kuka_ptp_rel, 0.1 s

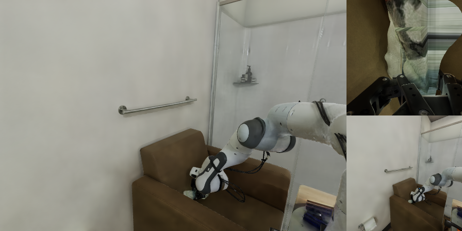R joints -36 97 13 -63 -15 180 -89, 638 -286 -311, 38 -5 -92, -84 41 -36, 39. Camera 126 529 456, 64 -74 -23, -75 -66 2

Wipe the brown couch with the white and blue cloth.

PTP_REL {A1 -1.90, A2 -2.77, A3 -0.15, A4 -4.51, A5 -1.27, A6 3.16, A7 -0.92}
GRIP(1.0)
